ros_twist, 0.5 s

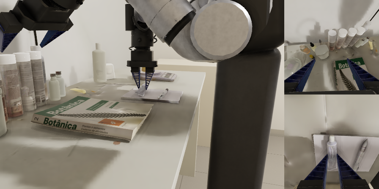R 286 -223 29, -1 0 -100, -100 -9 1, 28. L 430 222 217, 79 -12 -61, -13 -99 3, 103. Camera 15 656 244, 29 -92 -26, -95 -30 0

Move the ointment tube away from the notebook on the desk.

right_twist: {linear: {x: 0.000, y: 0.000, z: 0.072}, angular: {x: 0.00, y: 0.00, z: 0.00}}
right_gripper: {position: 0.000}
left_twist: {linear: {x: 0.000, y: 0.000, z: 0.000}, angular: {x: 0.00, y: 0.00, z: 0.00}}
left_gripper: {position: 0.103}
